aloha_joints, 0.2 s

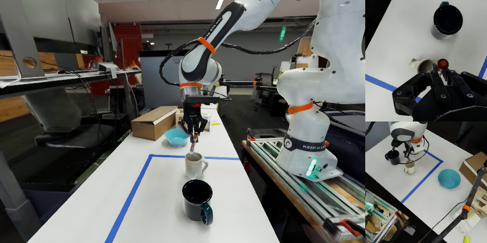R joints 41 4 -59 -142 30 132 30, 421 -70 196, -4 35 -93, 95 30 7, 17. Camera 498 482 496, -5 -93 -36, -100 6 -1
[0.712, 0.066, -1.022, -2.486, 0.525, 2.296, 0.527, 0.19]

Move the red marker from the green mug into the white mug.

[0.681, 0.118, -1.026, -2.445, 0.558, 2.216, 0.485, 0.00]
